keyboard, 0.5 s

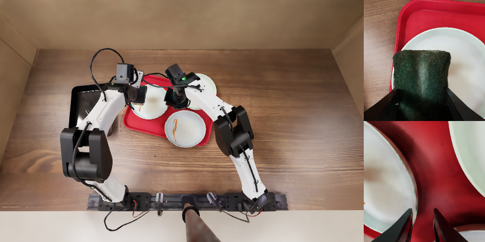R -53 826 387, -34 94 6, 91 34 -22, 22. L -192 772 414, 6 89 45, 99 0 -14, 44. Camera 866, 0 94 35, 100 0 0

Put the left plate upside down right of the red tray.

R> a10 f11 w2 x1 L> d5 f10 w2 x6
